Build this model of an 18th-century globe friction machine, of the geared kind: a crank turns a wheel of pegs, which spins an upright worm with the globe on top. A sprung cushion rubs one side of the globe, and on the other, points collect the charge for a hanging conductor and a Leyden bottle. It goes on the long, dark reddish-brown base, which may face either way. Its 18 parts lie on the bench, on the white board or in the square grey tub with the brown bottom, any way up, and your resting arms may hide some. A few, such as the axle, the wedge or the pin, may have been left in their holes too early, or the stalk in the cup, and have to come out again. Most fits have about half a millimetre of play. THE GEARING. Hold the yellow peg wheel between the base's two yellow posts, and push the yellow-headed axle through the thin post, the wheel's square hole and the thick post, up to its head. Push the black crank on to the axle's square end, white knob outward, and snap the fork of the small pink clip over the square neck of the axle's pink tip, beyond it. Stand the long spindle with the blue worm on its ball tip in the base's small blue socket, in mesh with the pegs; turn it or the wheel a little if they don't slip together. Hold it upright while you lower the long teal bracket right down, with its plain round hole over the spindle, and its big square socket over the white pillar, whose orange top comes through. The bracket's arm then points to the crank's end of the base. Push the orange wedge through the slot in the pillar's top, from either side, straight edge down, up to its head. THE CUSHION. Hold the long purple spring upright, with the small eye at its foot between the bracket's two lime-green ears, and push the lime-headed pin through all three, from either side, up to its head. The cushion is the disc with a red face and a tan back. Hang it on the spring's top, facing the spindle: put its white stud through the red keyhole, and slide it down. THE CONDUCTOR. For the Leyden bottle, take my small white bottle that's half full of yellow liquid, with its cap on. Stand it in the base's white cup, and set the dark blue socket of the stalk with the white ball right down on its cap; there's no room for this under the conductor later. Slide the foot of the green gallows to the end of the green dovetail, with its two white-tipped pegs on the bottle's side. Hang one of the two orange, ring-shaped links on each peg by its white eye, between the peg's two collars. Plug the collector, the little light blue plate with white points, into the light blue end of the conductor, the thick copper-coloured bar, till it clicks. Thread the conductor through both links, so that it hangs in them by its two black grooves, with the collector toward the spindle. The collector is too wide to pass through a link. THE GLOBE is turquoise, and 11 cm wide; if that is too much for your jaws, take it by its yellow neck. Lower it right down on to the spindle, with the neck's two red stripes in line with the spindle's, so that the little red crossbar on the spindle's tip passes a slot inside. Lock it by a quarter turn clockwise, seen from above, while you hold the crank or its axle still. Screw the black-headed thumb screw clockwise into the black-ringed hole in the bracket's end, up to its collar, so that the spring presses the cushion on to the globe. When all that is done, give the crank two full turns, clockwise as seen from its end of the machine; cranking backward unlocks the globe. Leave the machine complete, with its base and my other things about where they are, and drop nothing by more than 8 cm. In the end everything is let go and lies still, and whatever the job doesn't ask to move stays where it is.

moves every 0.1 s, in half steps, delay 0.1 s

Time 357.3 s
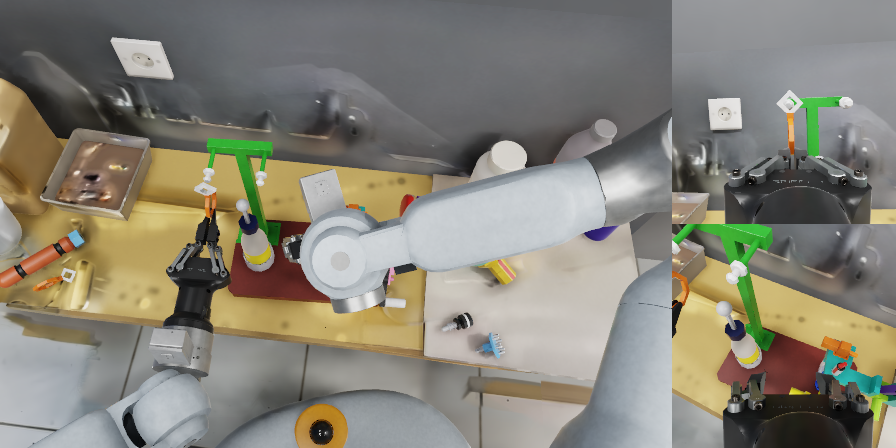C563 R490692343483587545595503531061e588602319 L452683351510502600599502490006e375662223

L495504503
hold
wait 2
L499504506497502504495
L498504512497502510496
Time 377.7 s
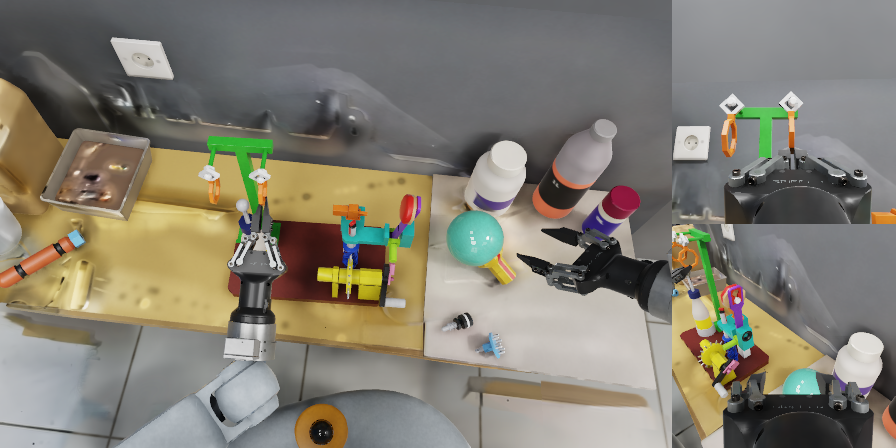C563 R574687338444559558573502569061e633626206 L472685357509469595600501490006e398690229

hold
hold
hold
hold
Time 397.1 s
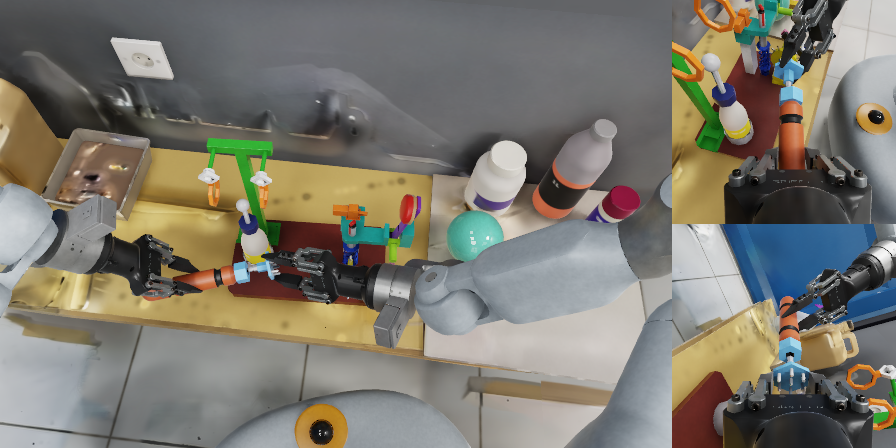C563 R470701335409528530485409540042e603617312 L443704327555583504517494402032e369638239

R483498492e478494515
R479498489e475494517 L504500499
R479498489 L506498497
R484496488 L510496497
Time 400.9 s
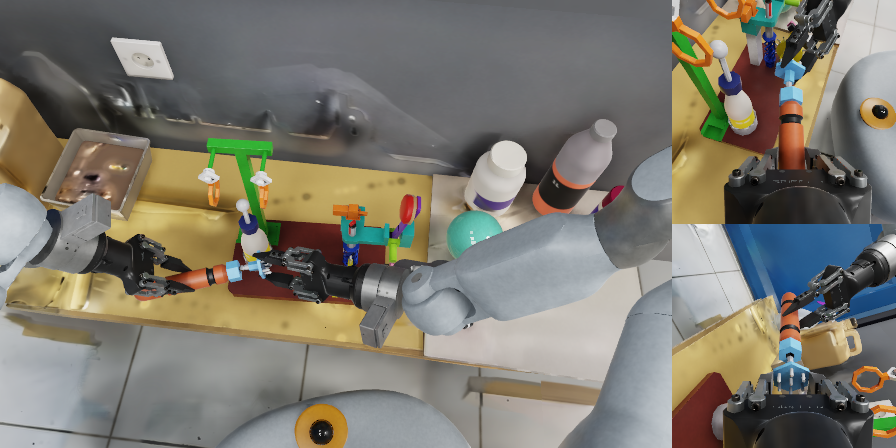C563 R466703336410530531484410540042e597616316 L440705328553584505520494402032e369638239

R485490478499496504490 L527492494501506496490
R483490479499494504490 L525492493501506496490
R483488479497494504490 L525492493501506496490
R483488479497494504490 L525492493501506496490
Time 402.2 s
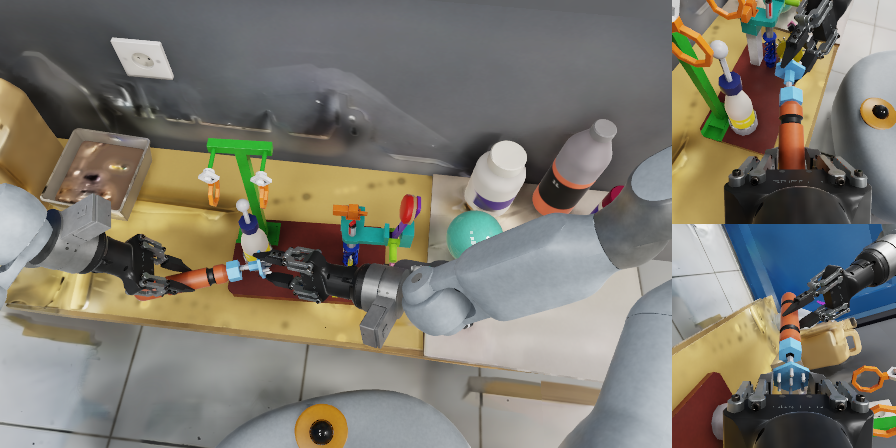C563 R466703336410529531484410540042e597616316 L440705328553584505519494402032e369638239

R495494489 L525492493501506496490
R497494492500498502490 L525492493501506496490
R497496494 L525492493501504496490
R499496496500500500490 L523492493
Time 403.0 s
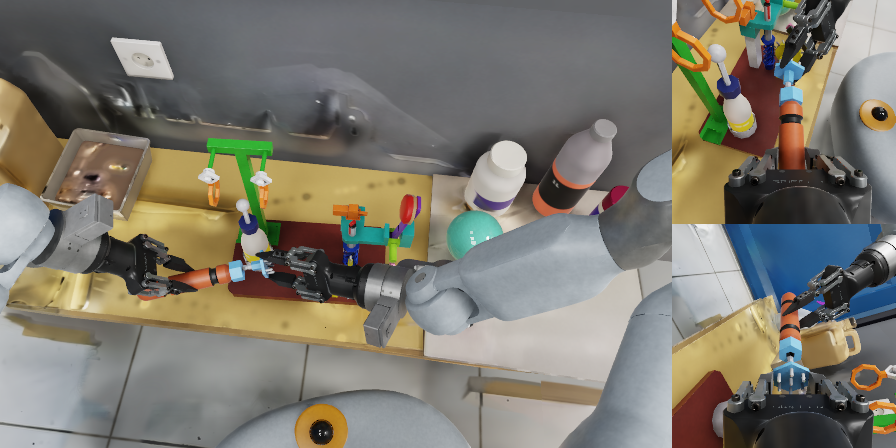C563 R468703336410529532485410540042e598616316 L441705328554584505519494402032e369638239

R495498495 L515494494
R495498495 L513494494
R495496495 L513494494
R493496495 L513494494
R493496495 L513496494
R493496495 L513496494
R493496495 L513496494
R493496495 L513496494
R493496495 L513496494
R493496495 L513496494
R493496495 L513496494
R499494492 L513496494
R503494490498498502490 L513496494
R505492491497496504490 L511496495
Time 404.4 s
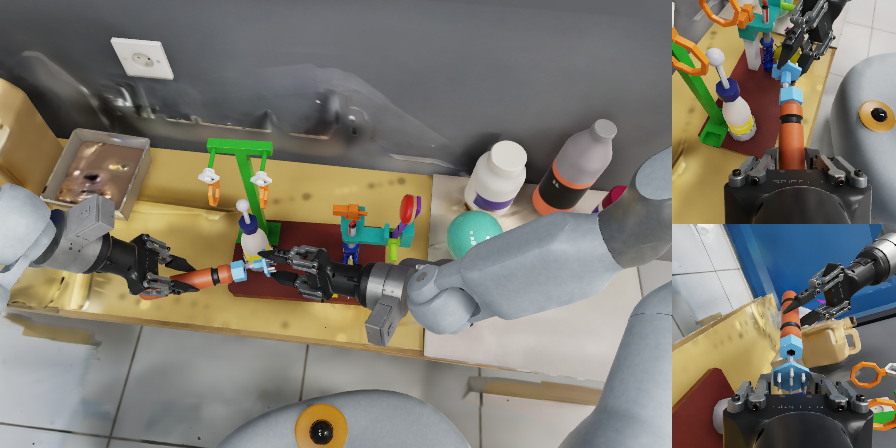C563 R468703337410529532484410540042e597615316 L442704328555584505518494402032e369638239

R505494491 L506498497
R503494492 L504498501
R503494492500498502490
R505494493498496502490
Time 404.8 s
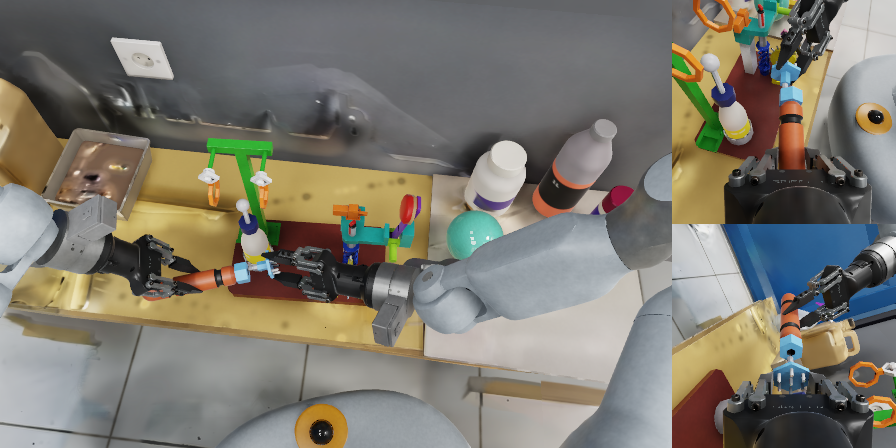C563 R470702336409529530485410540042e599614315 L444704327555583504516494402032e370638239

R505494493 L496502501
R501496494 L494502503
R501498496 L494502503
R499500496 L494502503
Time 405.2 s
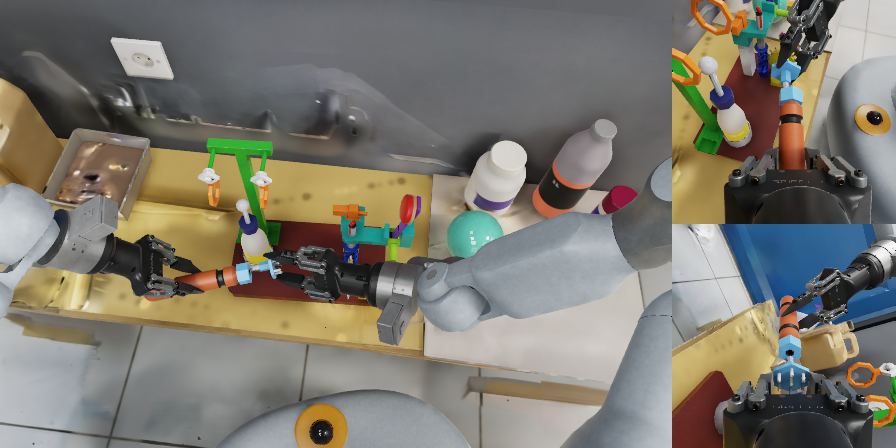C563 R471701335409528529485410540042e600613314 L444704327556583504516494401032e370638239

R499500496 L494502501
R499500496 L496502501
R499500496
R499500496
R499500496
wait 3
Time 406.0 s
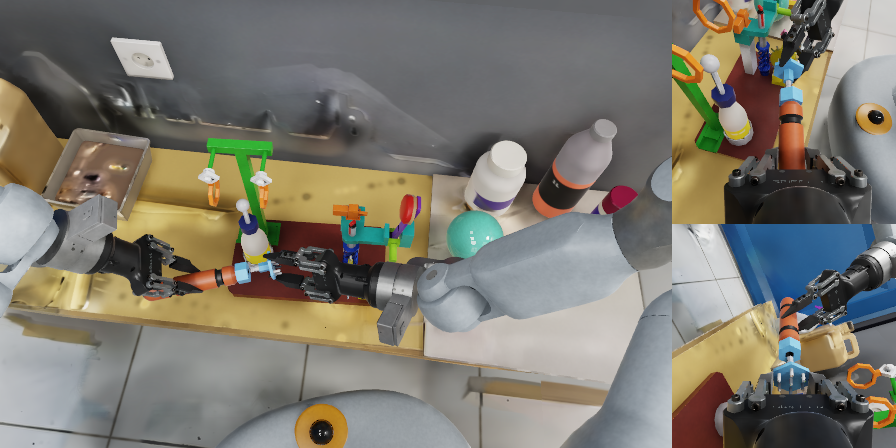C563 R471701335408528529485410541042e600613314 L444704327555583504516494402032e370638239

hold
R501500496
R501498492
R503498494
R502500500
R501500504
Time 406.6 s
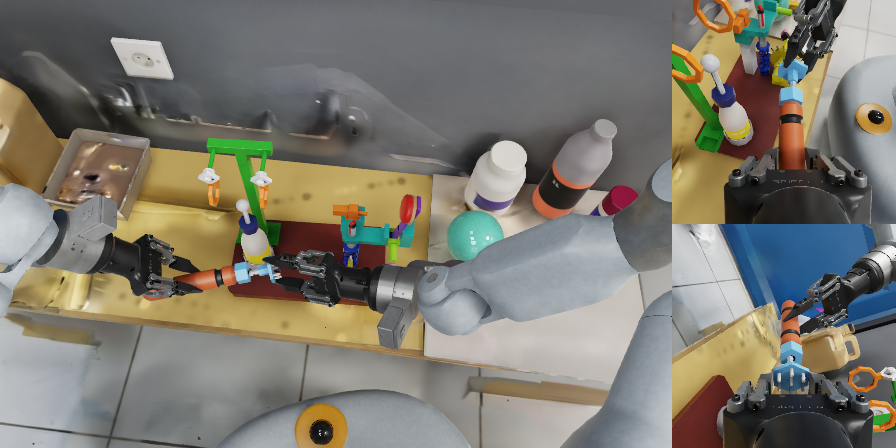C563 R471701333408528528485410541042e600613314 L444704327555583504516494402032e370638239

R501498504
R501498504
R501498504
R501500504
hold
R499500504
R499500506
R497500504
R494498501
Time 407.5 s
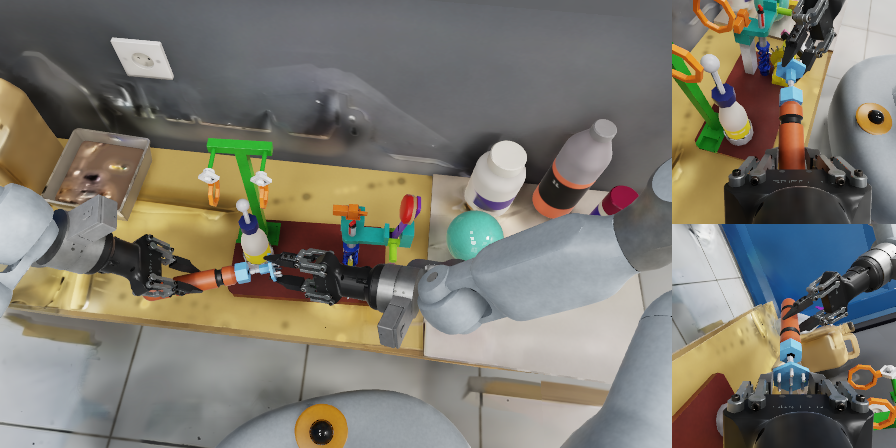C563 R471701334408528529485410541042e600613314 L444704327555583504516494402032e370638239

R492498499
R492500497
R492502497
R492502497
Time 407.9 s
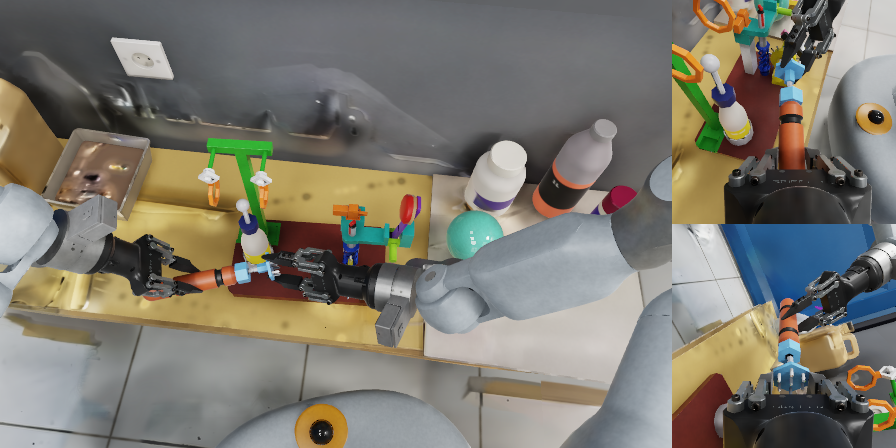C563 R470701334408528529485410541042e600613314 L444704327555583504516494402032e370638239

R492500497
R492500497
R494500497
R496500497
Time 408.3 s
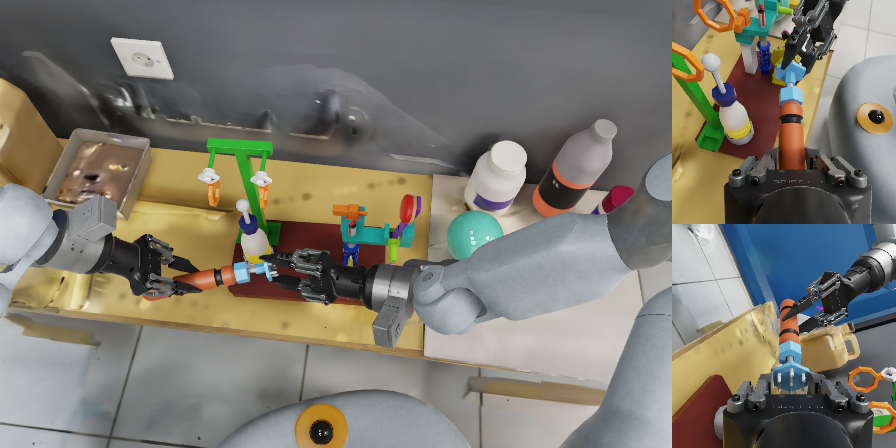C563 R469701334409528529485410541042e599614315 L443704327555583504517494402032e370638239

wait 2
R494500497
R490500497
R488500496
R488500498
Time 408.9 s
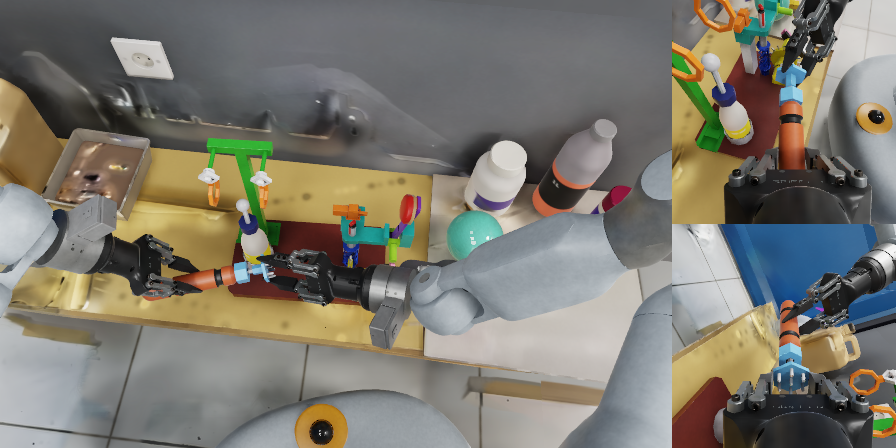C563 R468701334409528529485410541042e598614315 L443704327555583504517494402032e370638239

R488500498
R490500499
R490500499
R490500499
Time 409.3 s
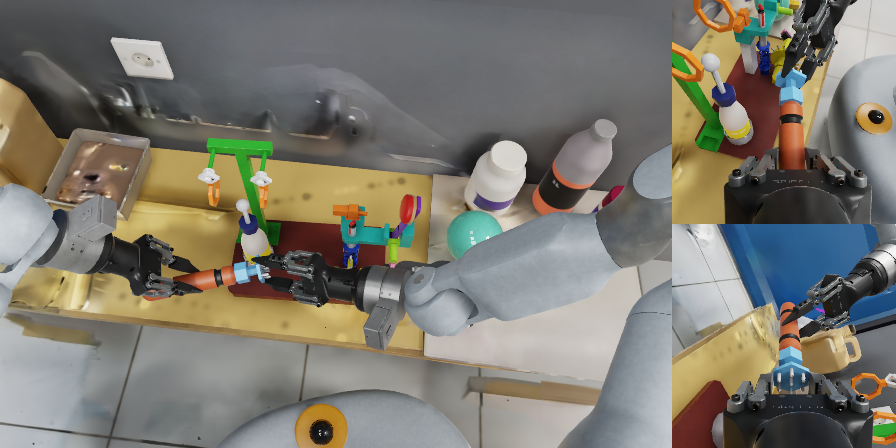C563 R466702334408528529485410541042e597615316 L443704327555583504517494402032e370638239

R488500496
R487498494 L504498499
R489498494 L506498499
R491496495 L508496497
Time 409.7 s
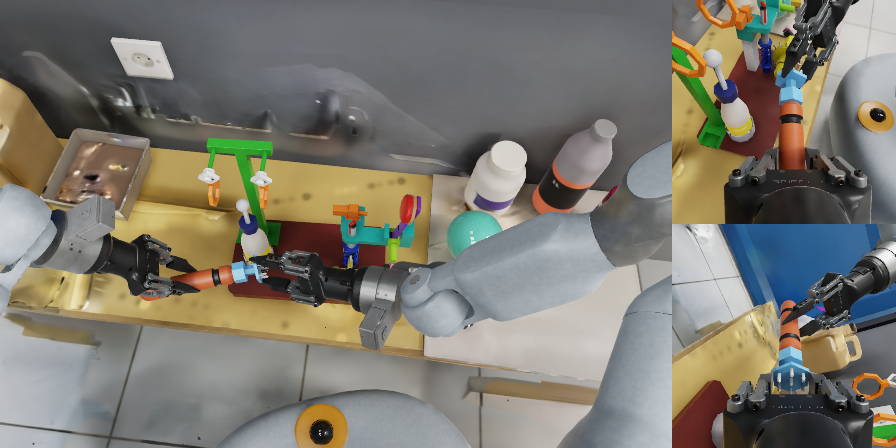C563 R465702334409529529485410541042e595615317 L442704328555584505517494402032e369638239

R493496493 L508496497
R493496493 L510496497
R493496493 L510496497
R493496493 L510496497
R493496493 L510496497
R493496493 L510496497
R493496493 L510496497
R493496493 L510496497
R493496493 L510496497
R493496493 L510496497
R493496493 L510496497
R497498495 L510496497
R500500500 L510496497
R500500498500500500514 L510496497
R500500498500500500513 L510496497
R498500498500500500511 L508496497
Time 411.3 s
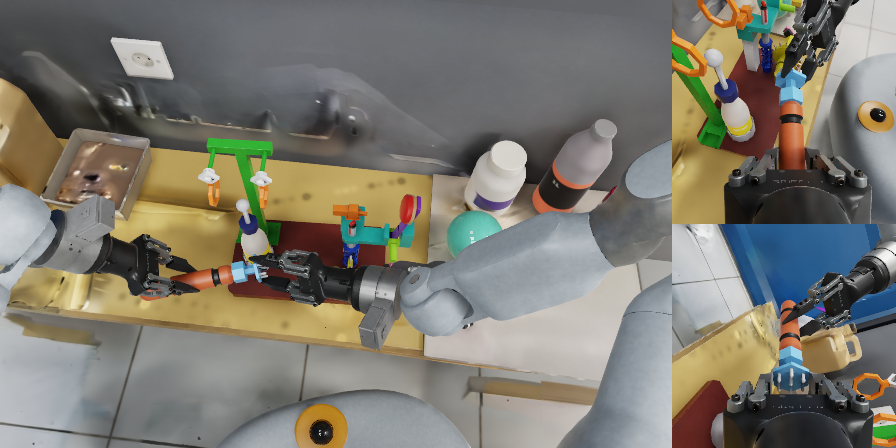C563 R465702334409529529485410541046e595615317 L443704327555583504517494402032e369638239

L496500501
L494500503
L494500503
L496500501
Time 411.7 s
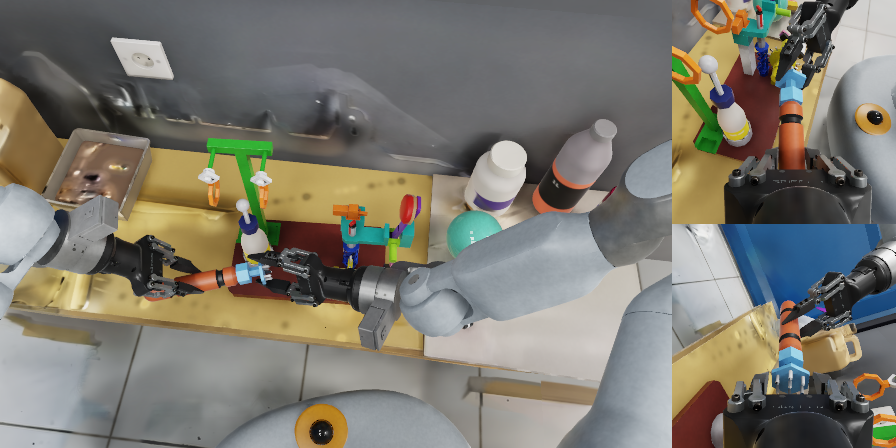C563 R464702334409529529485410541053e595615317 L444704327556583504516494401032e370638239

R509498495
R519494493
R531492492 Le497484504
R534490491 Le497482504
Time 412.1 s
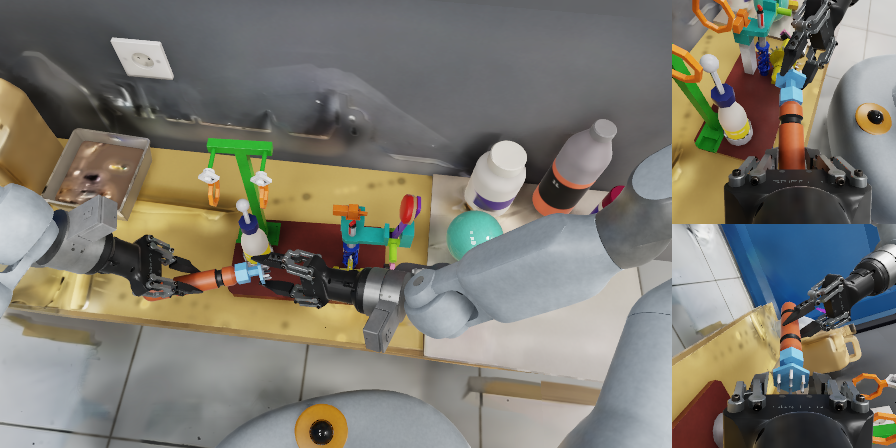C563 R467702333409528529485410540053e597615316 L444704327556583504516494402032e370638239

R536490491
R536490491
R535492493495504493500 L508502503504494499490
R533492493492506485500 L511504506510490497490
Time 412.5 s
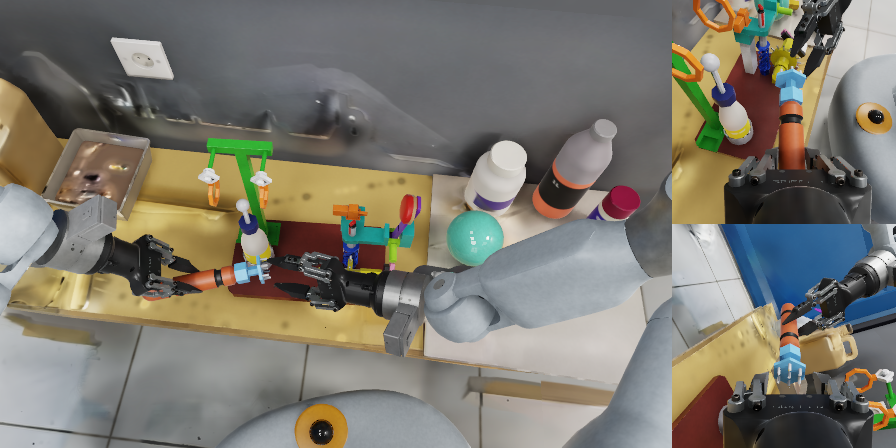C563 R474700331409530529484410541053e603611312 L444704328555583505518495402032e369637239

R528482500491506481500 L529510506517488496490
R525480508489508476500 L547514511521486495490
R520476515490510472496 L566518507523486493490
R516476516490508472500 L572518506523484493490
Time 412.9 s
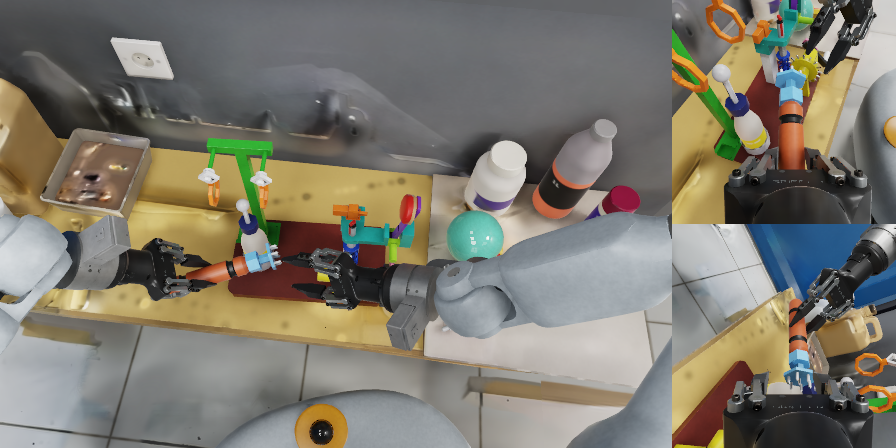C563 R480699331418547531472418551053e608602306 L450706332556580523528508404032e368638233

R506476513495504481500 L555512496515490494490
R506476515497506481500 L553510493515492494490
R512484512493506477500e495464489 L552508505521486495490
R507478509495504481500e495468491 L556508492515490494490
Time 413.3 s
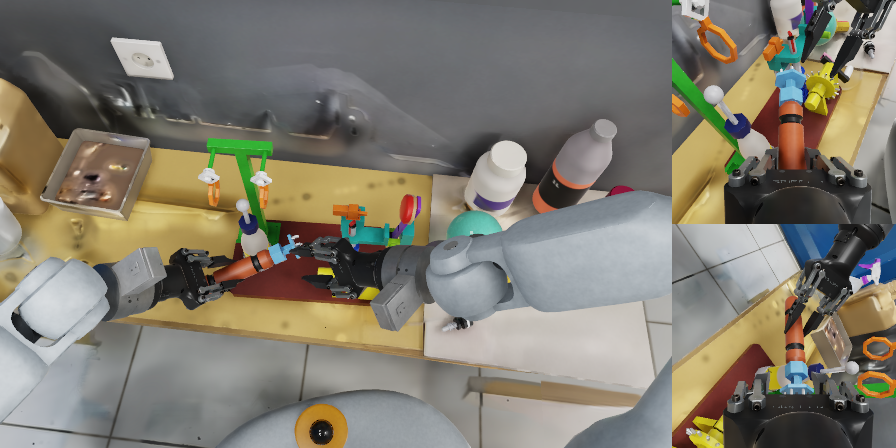C563 R484697334429563531462428558050e607593304 L460709334555573541539521410032e368642229

R507478509495506479500 L548508490513492494490
R510482503495506477500 L539506497515490494490
R506480503497504481500 L535508493513492494490
R504488501498502488500 L526506489506496497490
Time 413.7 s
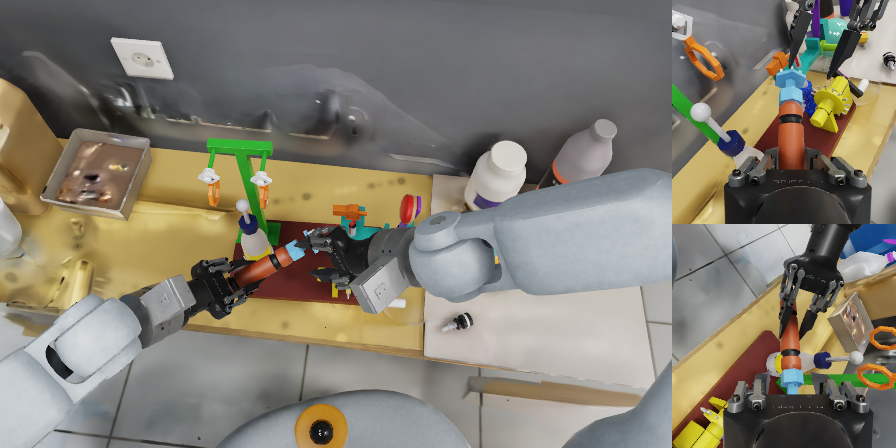C563 R486695335442575531454438564050e604585303 L468710335553565554547530417032e369645226

R499494504498504484500 L519506493508494497490
R504500503496508473500 L518502499515492496490
R495498505499506480500 L516508490507496495490e498498498
R489498509501502490500 L510506489
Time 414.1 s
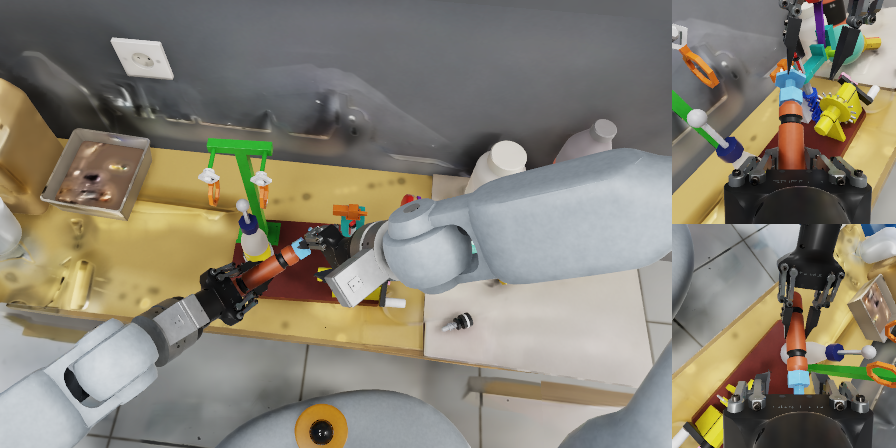C563 R488695334455584530448448568050e596579305 L471710335552559562552536422032e369647225

R495508507499502494500e461476507
R495508505497502494500e457472504
R501508510499502492500
R499506510501502494500
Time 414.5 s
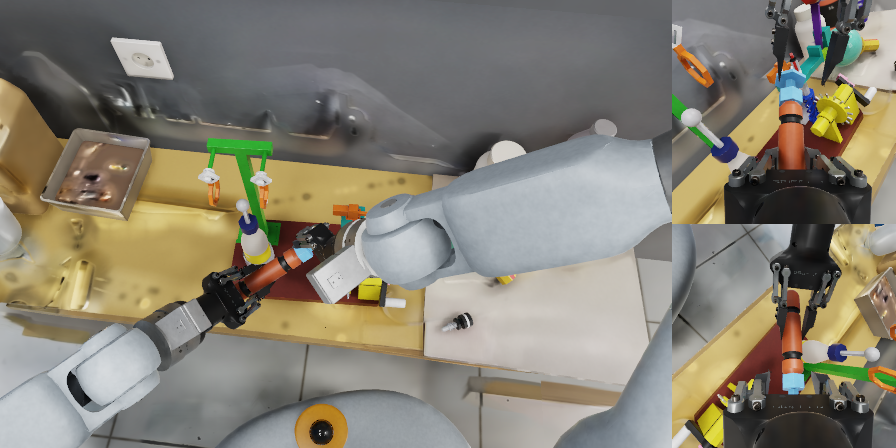C563 R486696335460587530447452569050e588575306 L471710334552559562552536422032e369647225

R499504506
Re484486498
Re486486496
R503498505
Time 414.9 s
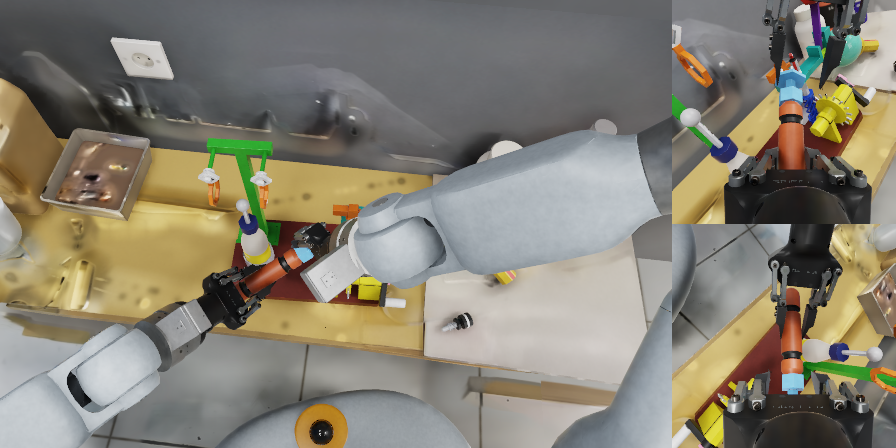C563 R486697335462587530446453570050e585573307 L471711334552559562552535422032e369647225

R501498504
hold
hold
hold
hold
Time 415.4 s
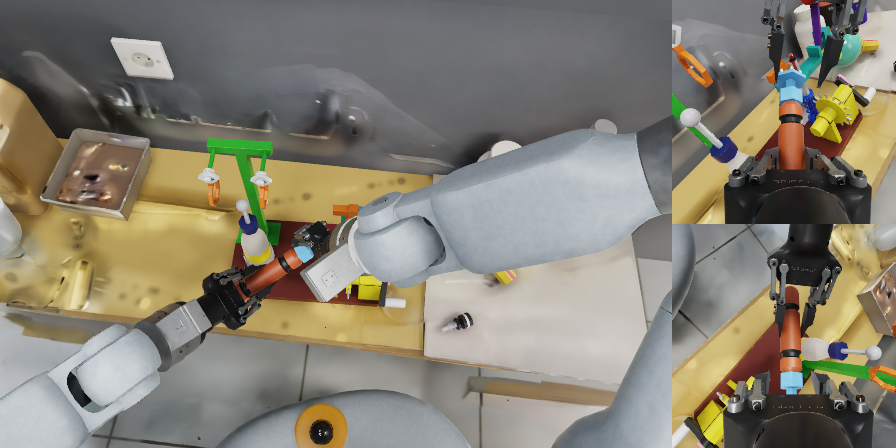C563 R486697336462587530446452570050e584572307 L471711334552559562552535422032e369646225

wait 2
R493512505
R486524510500500498500
R484530512e455502520
R482528512e453498516
R493520509
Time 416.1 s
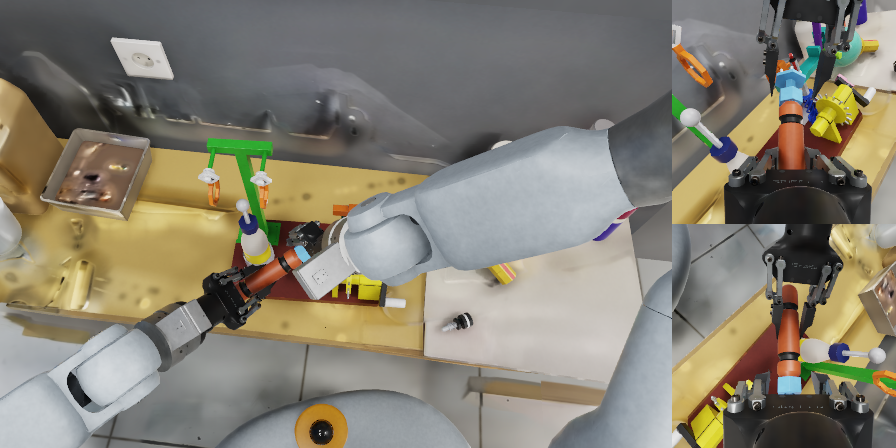C563 R483700338462587531446452570050e579573309 L471711334552559562552535422032e369646225

R495518505
R493518505
R494518503e471498508
R496512501e471490502
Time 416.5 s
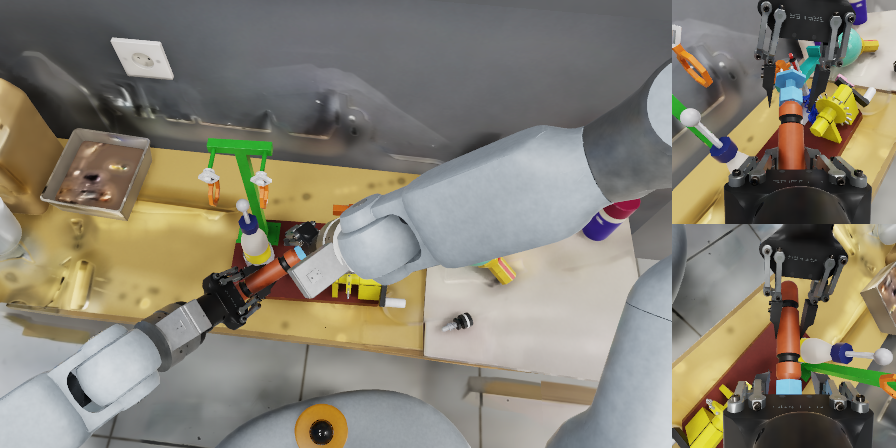C563 R482704339462588530446453570050e575574311 L471711334552559562552535422032e369646225

R499510504
R497508506
R496510501
R496510501
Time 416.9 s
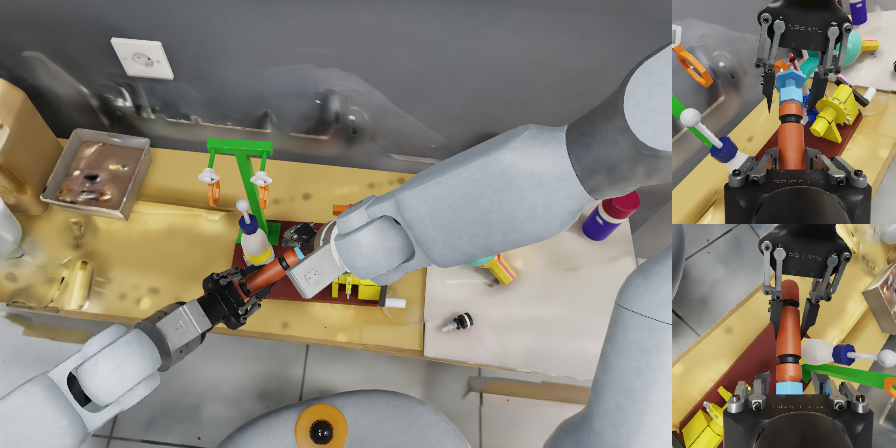C563 R481706340463588531446453570050e571573312 L471711334552559562552535422032e369646225

R496510501e479498503
R496510501e479496503
R500506502500500498460
R500502502500500498460
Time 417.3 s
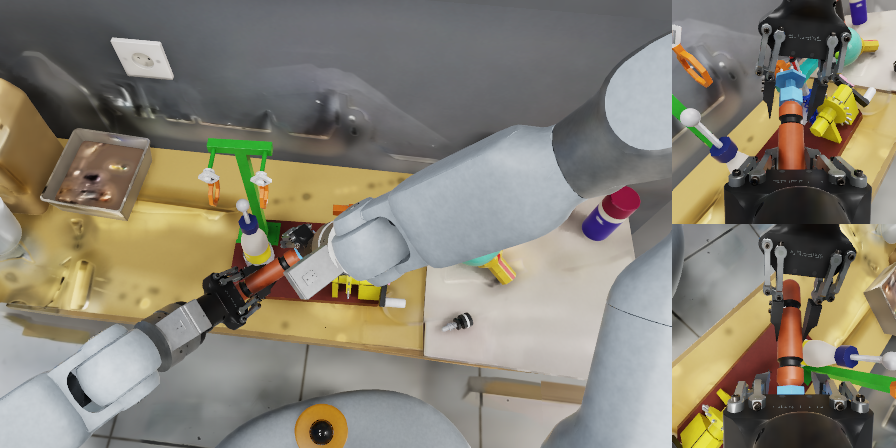C563 R480708340463588530446453570044e569573313 L471711334552559562552535422032e369646225

R500502500500500500462
R498500500500500500469
R500500500500500500469
R500500500500500500469
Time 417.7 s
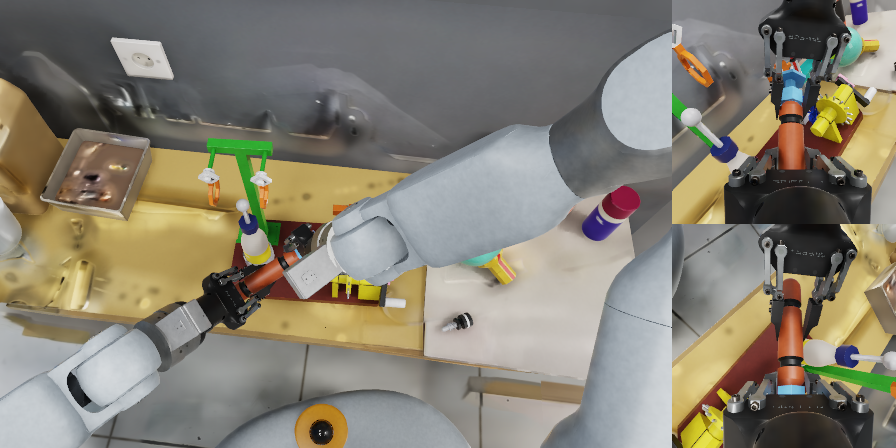C563 R480708341463588530446453570032e568573313 L471711334552559562552535422032e369646225

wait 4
L502500500500500500514
L502500500500500500513
L500500500500500500511
hold
hold
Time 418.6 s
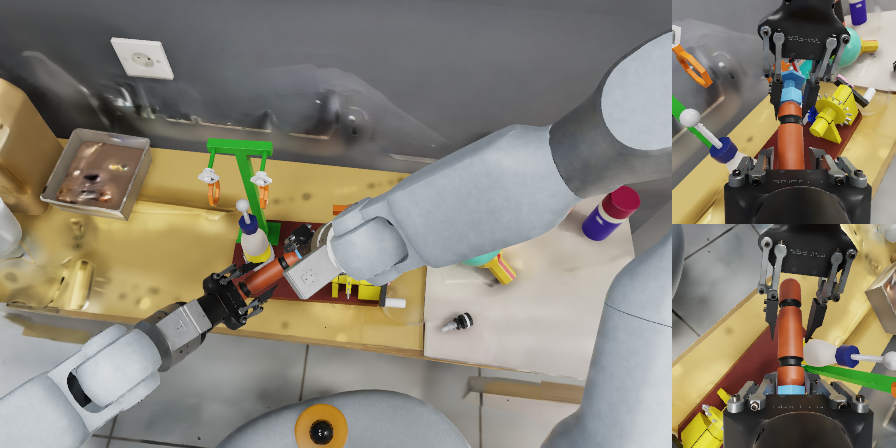C563 R480708340463588530446453570032e568573313 L471710333552559562552535422043e369646225

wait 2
L491492493
L484484482
L478474473
L476470470
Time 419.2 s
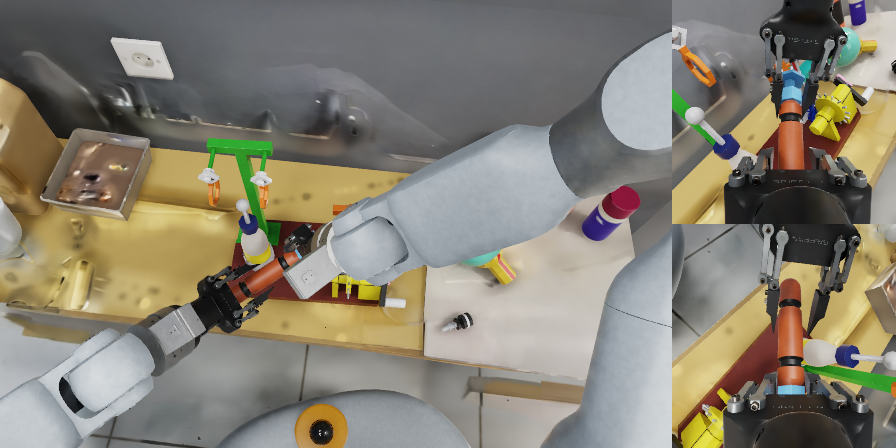C563 R480708341463588530446453570032e568573313 L469709331552559562552535422043e368644222

L474470470
L476470468
R506490503501504494490 L479476479
R514480504500508486490 L483482492
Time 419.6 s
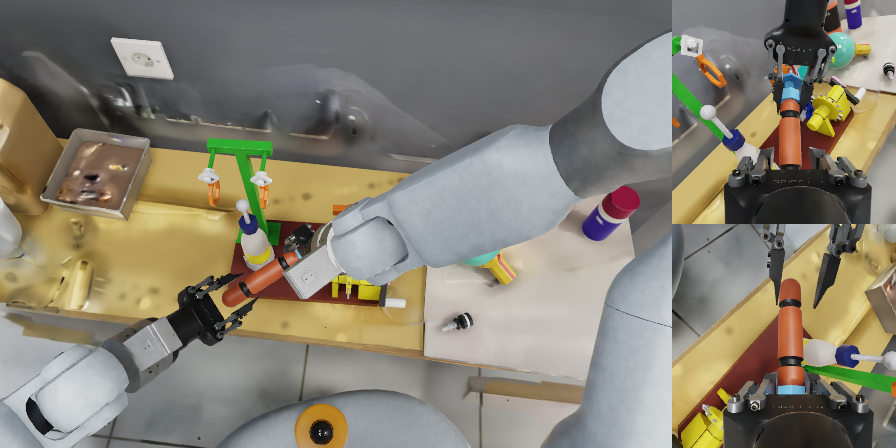C563 R481708341464588531446454570032e568572312 L464703325552559562552535422043e367637214

R526464516500510484490 L496486530
R536454529498514486490 L506486559
R532460531499512490490 L508486558
R534462535496512497490e510466469 L496482542497500495534
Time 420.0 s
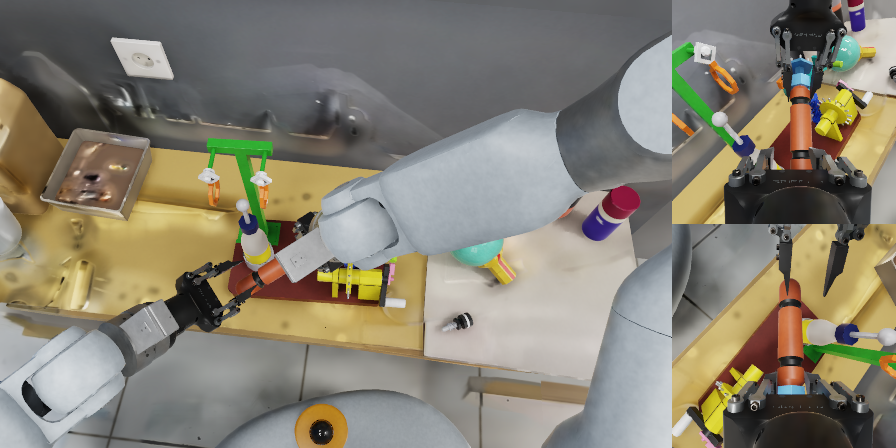C563 R488700344477592531448461576032e568565307 L464700332552559562552535422043e367638218

R547466537490516499490e522470469 L494478531493500491534
R558460550490518499490 L487472537493498491523
R536472535494512501490 L493482523495498495507
R534472535491512505490 L492486517493498489500
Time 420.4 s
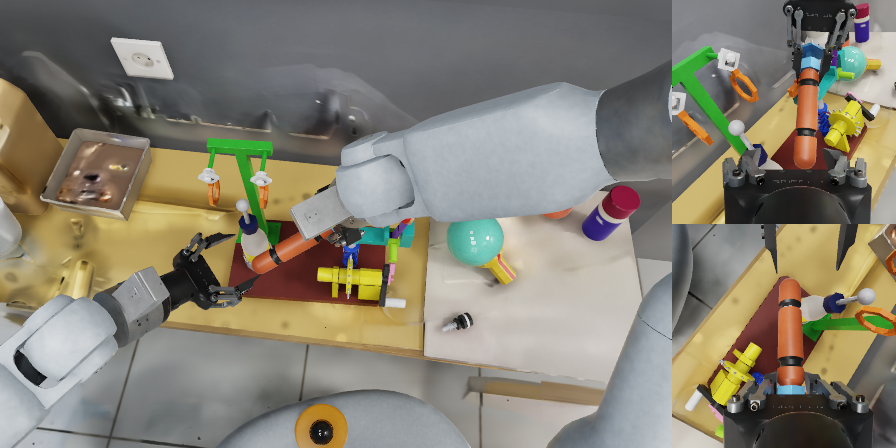C563 R495695350480594526455467583032e572562303 L464696337556559559553529420076e367640222

R542470534483514510490 L497488510487498480500
R546466549484518510490 L488488514486496482500
R542466548480518513490 L488484514485494478500
R538464544475516519490 L488480514482492471500
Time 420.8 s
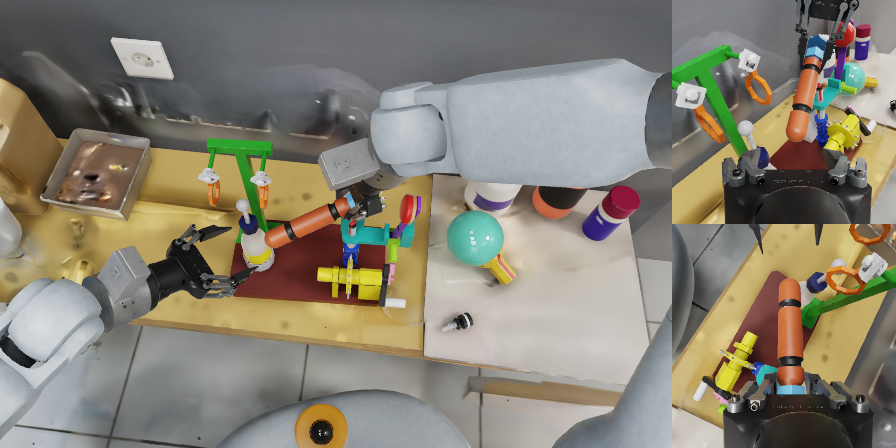C563 R503689355476596516464476590032e580562300 L463693339562557554557513419077e367640222

R536468545475518521490 L484482514482486469500
R530478534473518520490 L482482514484482470500
R519490521473514520490 L479486509490478472500
R512496512475512519490 L475488509495474475500e501504464
